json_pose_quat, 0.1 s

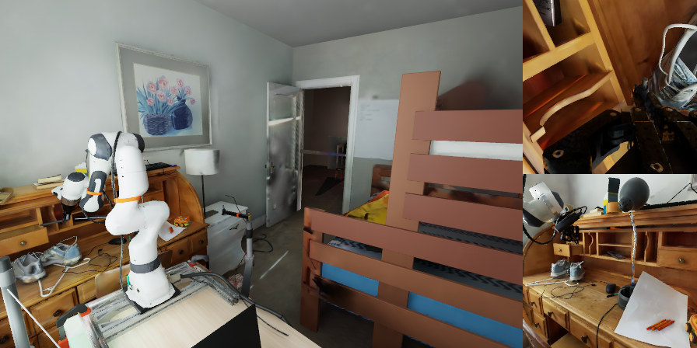R 617 183 432, 62 14 -77, -78 24 -58, 10. Camera -1081 362 971, 68 -70 -21, -72 -70 0
{"arm": {"position": [0.617, 0.183, 0.432], "rotation": [0.301, -0.597, 0.729, -0.150], "gripper": 0.010}}

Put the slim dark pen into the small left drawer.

{"arm": {"position": [0.598, 0.238, 0.477], "rotation": [0.283, -0.685, 0.627, -0.241], "gripper": 0.000}}
